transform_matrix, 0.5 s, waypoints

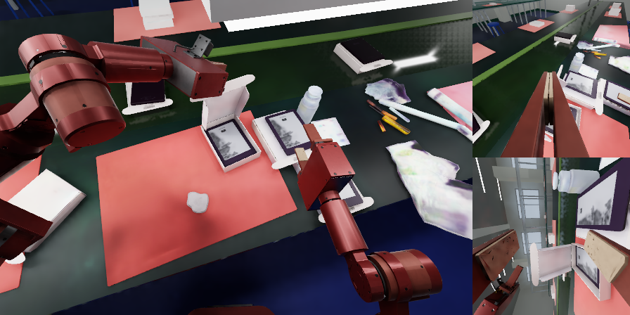R 668 -181 166, 99 8 -14, -14 -1 -99, 74. L 786 15 272, 63 -59 -51, -68 -73 1, 0. Base. Head 0 60. Camera 402 -2 560, 50 -4 -87, -3 -100 3
right matrix: 0.085 -0.139 0.987 0.668 -0.996 -0.012 0.084 -0.181 0.000 -0.990 -0.140 0.166; gripper: 0.074
left matrix: 0.378 -0.678 0.630 0.786 -0.335 -0.735 -0.590 0.015 0.863 0.012 -0.505 0.272; gripper: 0.000
base: 0.000 0.000 0.000
head: 0.001 1.049

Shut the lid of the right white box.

right matrix: 0.085 -0.139 0.987 0.668 -0.996 -0.011 0.084 -0.181 0.000 -0.990 -0.139 0.166
left matrix: 0.410 -0.683 0.605 0.810 -0.373 -0.730 -0.572 0.010 0.833 0.009 -0.554 0.258
head: 0.000 1.048
